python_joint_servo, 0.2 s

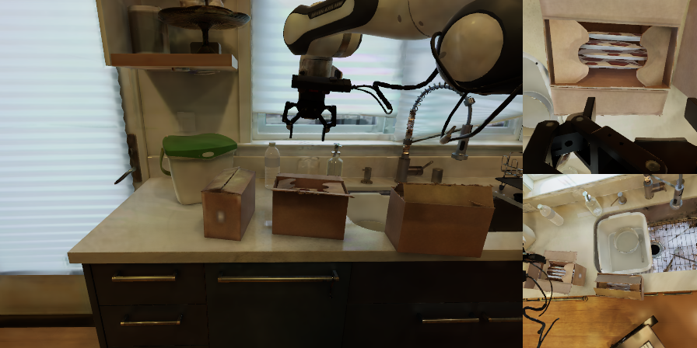R joints 8 19 -23 -75 11 97 26, 662 -101 277, 5 4 -100, 65 76 7, 88. Camera 53 462 434, 79 -53 -30, -55 -83 0
arm.servo_j([0.143, 0.337, -0.406, -1.314, 0.191, 1.685, 0.448])
arm.gripper.move(0.088)

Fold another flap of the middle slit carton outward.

arm.servo_j([0.160, 0.299, -0.408, -1.374, 0.186, 1.702, 0.496])
